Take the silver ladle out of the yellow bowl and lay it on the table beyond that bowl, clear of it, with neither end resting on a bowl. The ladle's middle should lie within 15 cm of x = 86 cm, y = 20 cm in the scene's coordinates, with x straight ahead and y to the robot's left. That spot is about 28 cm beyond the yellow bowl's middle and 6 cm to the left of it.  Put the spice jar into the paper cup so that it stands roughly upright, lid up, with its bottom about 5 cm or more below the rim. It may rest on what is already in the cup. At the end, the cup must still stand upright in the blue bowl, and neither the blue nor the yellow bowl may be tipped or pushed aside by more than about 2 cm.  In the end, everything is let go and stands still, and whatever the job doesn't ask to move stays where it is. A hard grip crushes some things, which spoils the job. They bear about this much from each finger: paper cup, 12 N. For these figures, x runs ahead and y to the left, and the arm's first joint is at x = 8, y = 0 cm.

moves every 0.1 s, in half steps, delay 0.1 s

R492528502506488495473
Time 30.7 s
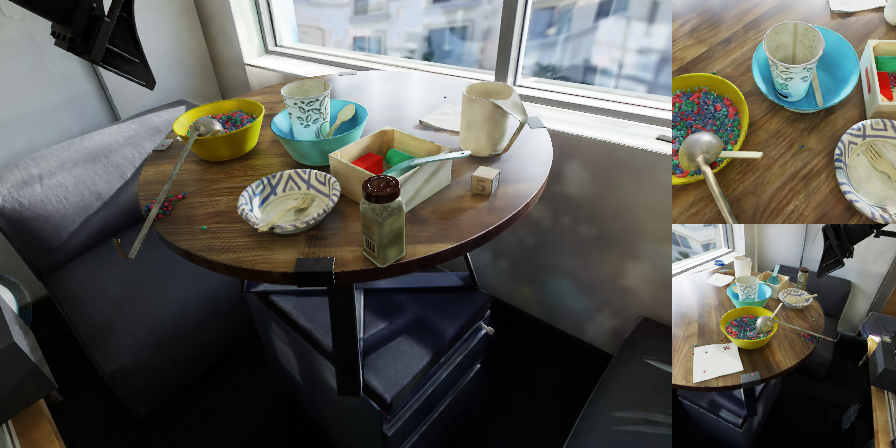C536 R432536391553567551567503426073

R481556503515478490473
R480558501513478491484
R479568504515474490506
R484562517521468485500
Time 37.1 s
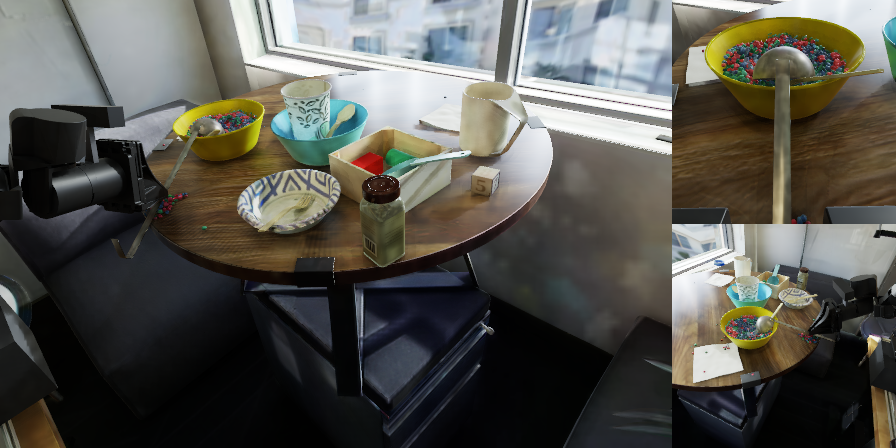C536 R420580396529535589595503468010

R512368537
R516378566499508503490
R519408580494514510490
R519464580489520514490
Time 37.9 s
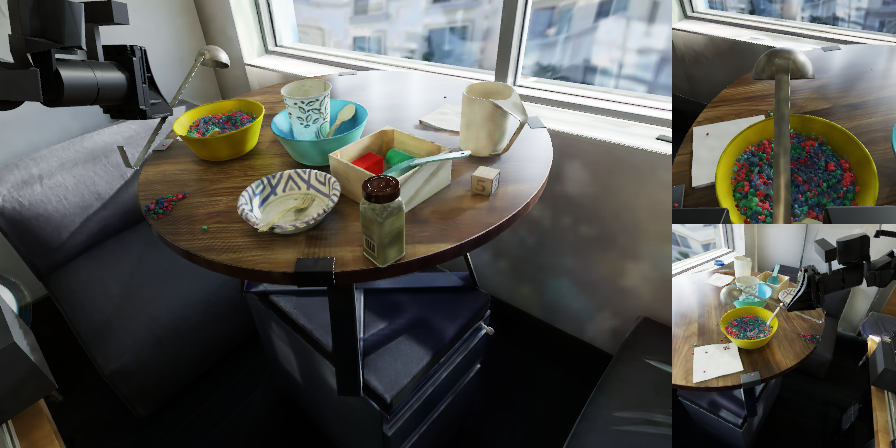C536 R425559421533536588593502464010

R535478565504520498490
R537476582504520495490
R531480565505518497490
R534476566507518496490
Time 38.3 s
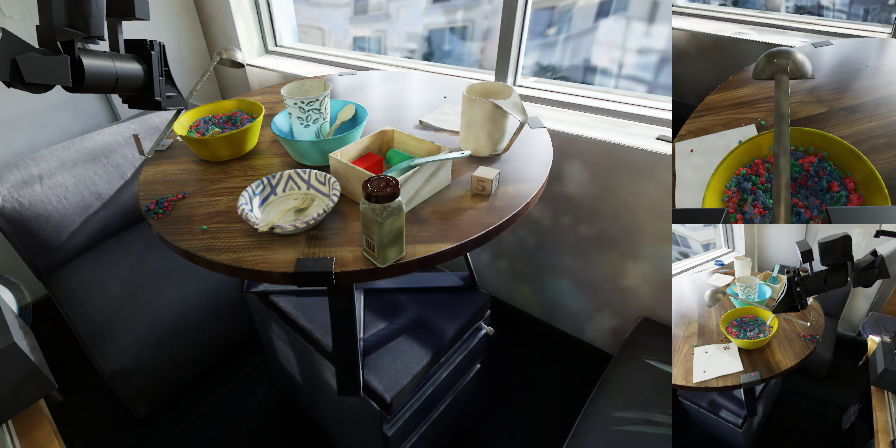C536 R428559432537538585591502459010

R536472571507520496490
R540468587508520494490
R532472571508516494490
R529478566505516497490
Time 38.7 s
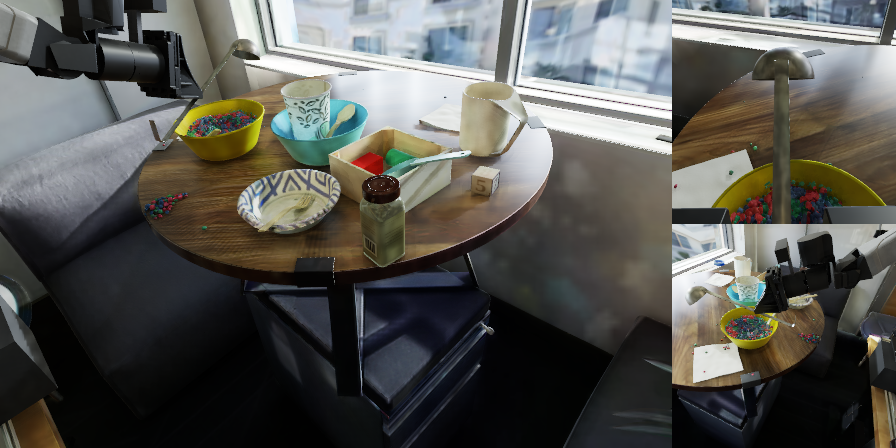C536 R431558444543536583589501454010

R532482567504518498490
R537482582504520498490
R526486565504516498490
R522490561502516499490
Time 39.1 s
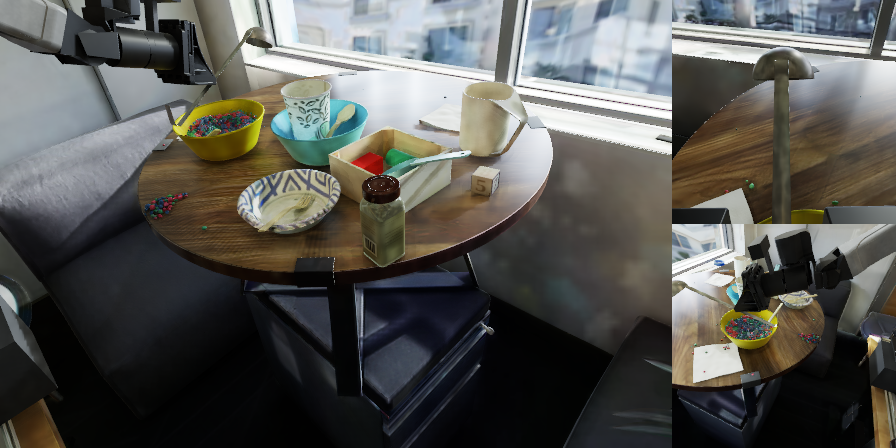C536 R435557455548534581586501449010

R526496561498516501490
R533494578500518500490
R525496562500516500490
R520498557498516501490
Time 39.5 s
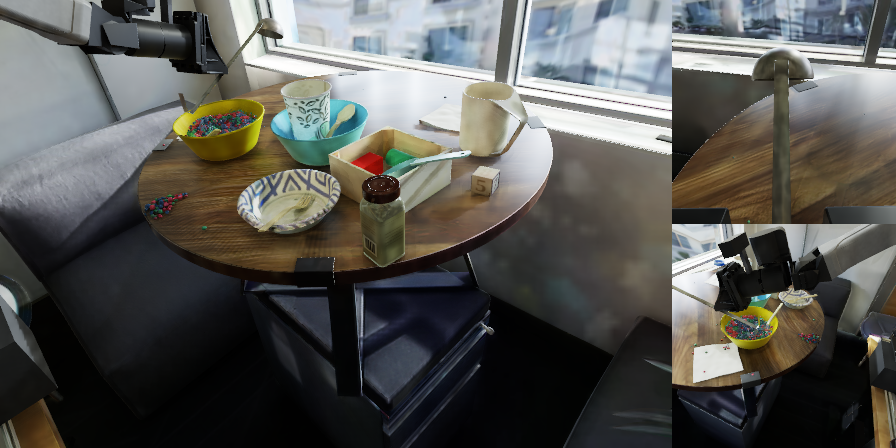C536 R439556467552532579583500445010

R522500561496516502490
R529498575498518501490
R522500556498516501490
R519518551495516503490
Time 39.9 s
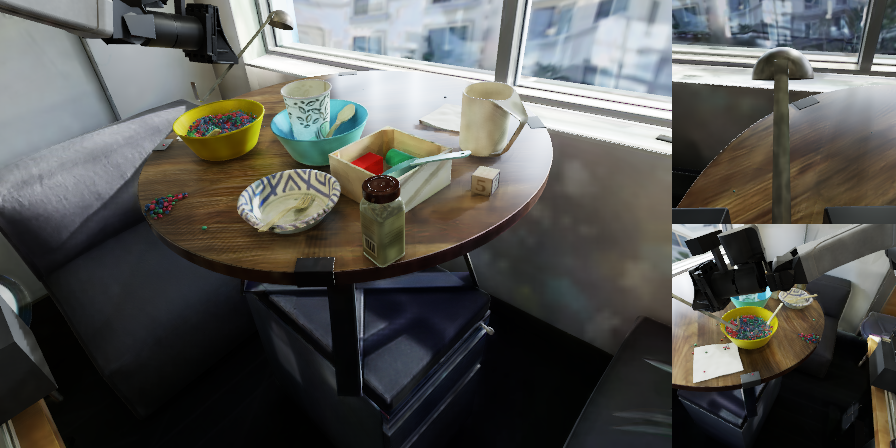C536 R442556479557531576580501440010

R520532553492516506490
R525540566492518506490
R519566546487514509490
R509590522481512512490
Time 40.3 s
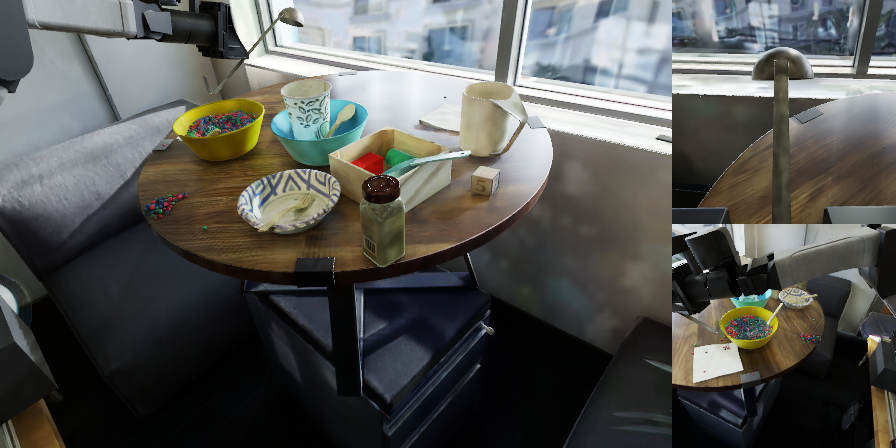C536 R446559493561531573576502435010

R505598504480510513490
R503592496481508512490
R501576493485506510490
R501558493490506507490
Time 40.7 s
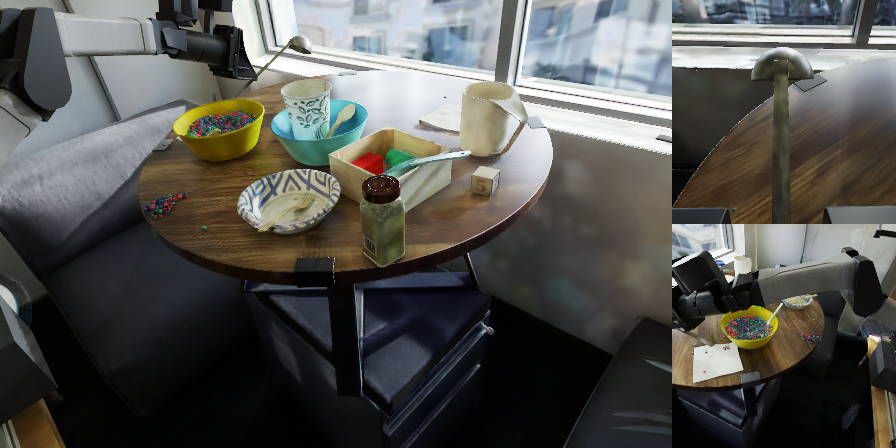C536 R446574493560541568575500434010

R503536496496504505490
R504524500497504504490
R504512500
R504512500
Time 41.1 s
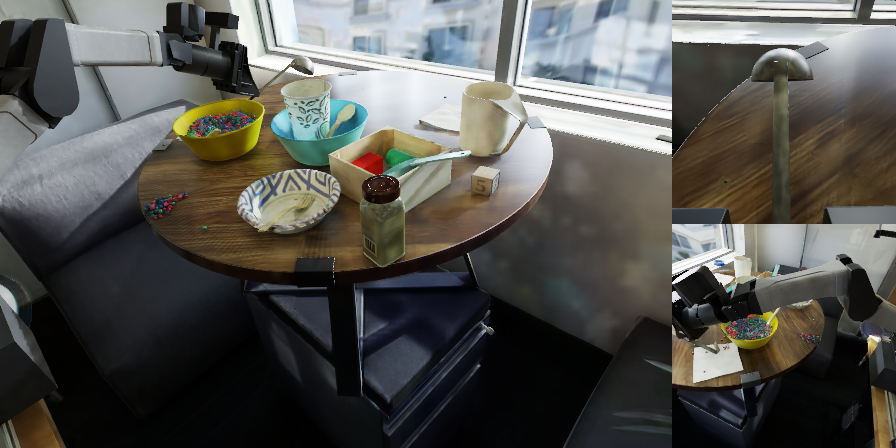C536 R446580493560544567574500433010

R504518498497504504490
R504524498496504505490
R503528496494504505490
R504532494492504506490
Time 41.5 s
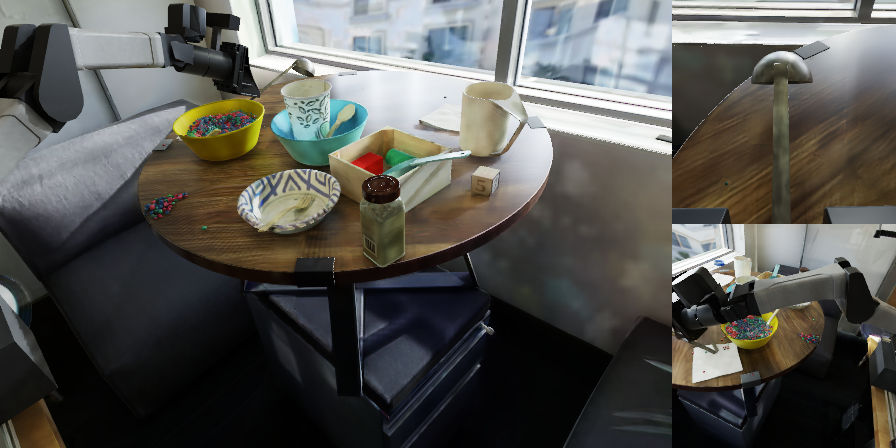C536 R446581494560545566574500433010

R503528492494502505490
R503522492495502503490
R500520491495502503490
R498520492495502503490
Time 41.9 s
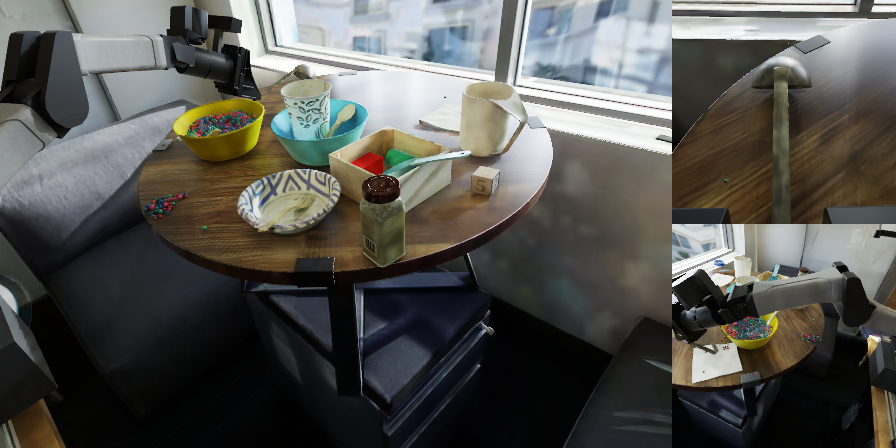C536 R446582494560546566574501433010

R500520491495502503490
R500520491495502503490
R500520491495502503490
R500520491495502503490
R500520491495502503490
R498518492495502503490
R498518492495500503490
R498518492495500503490
R498518492495500503490
R496518493495500503490
R496516493495500503490
R497516495495500503490
R497516495495500503490
R497516495
R497514495
R497514495
R497514495
R497514495
R497514495
R497514495
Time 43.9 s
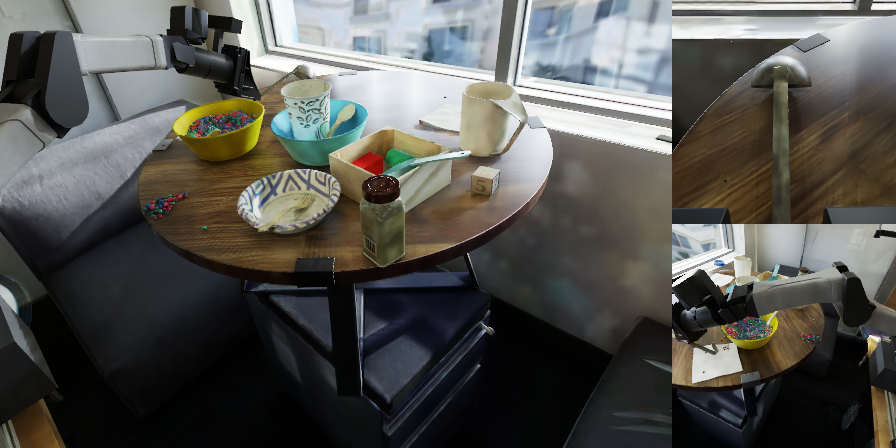C536 R446582494560546566574501432010

R498514496
R498514496
R498514496
R498512496
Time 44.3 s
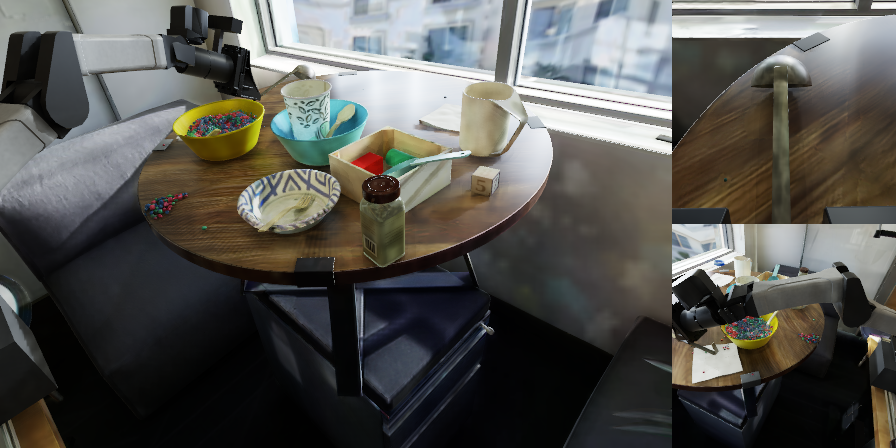C536 R446582494560546566574501432010

R498512496
R498512496
R498512496
R498512496
R498512496
R498512496
R498506496496500500520
R500500496496500500520
R496468493499500498519
R501398506515500490500
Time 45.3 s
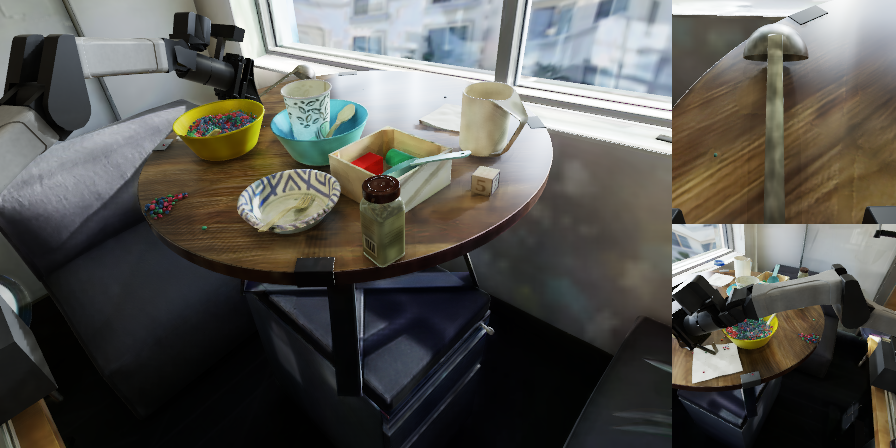C536 R446587491559552562573499432031

R495356498519498488500
R497356499517498489500
R504358507520498487500
R511358526528498484500
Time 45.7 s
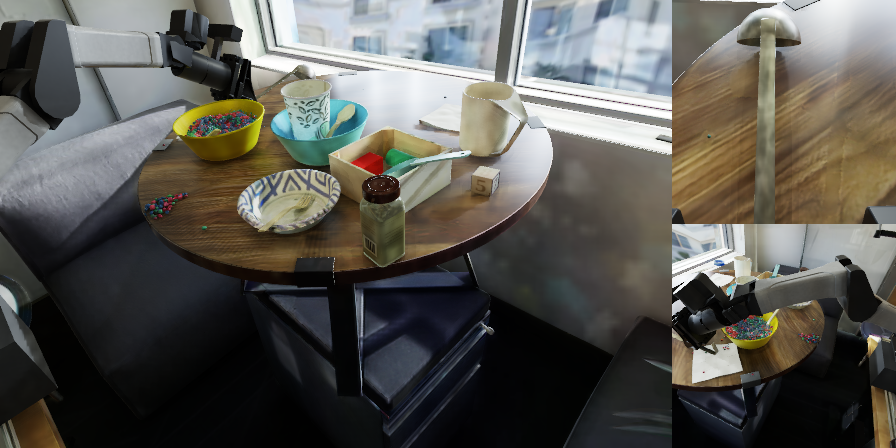C536 R444587487558556559573496432030

R511358530530498485500
R511358530530498485500
R511358530530498485500
R511360530530498485500
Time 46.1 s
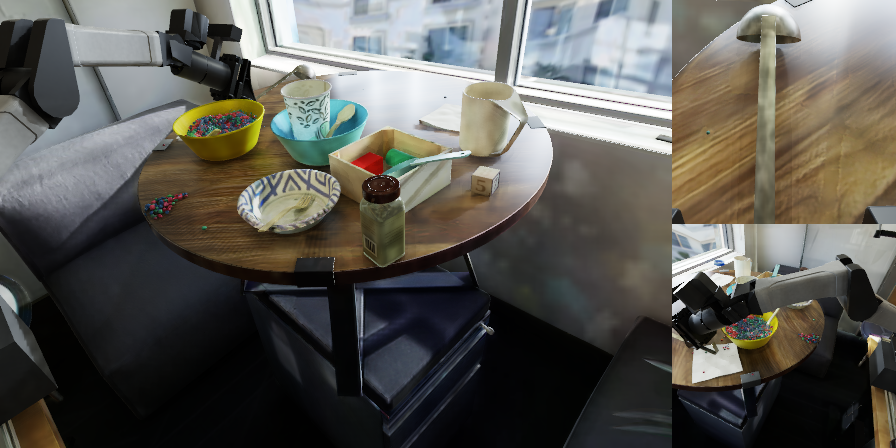C536 R444587487558557558573495432030

R508316525536500482500
R509322527537500484500
R509346527535502485500
R515354499531504486500
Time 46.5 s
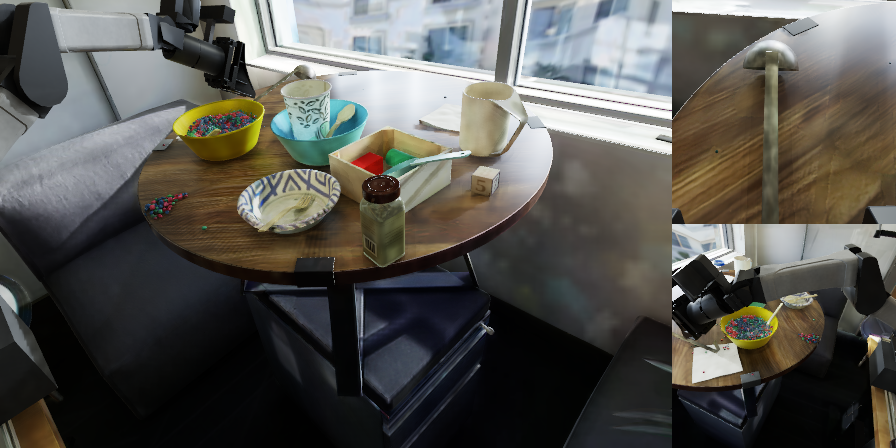C536 R444572487559551562574496432030

R519366468527508486500
R528386441521510489500
R538382442528512488500
R555382445533516485500
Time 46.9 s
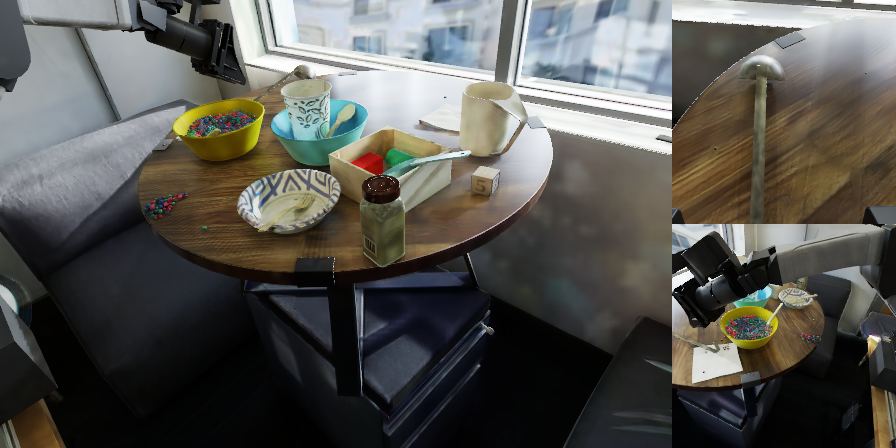C536 R442566478560553560573495432030

R554398470533514485500
R553416468529514487500
R547430465529512490500
R546440445525512492500
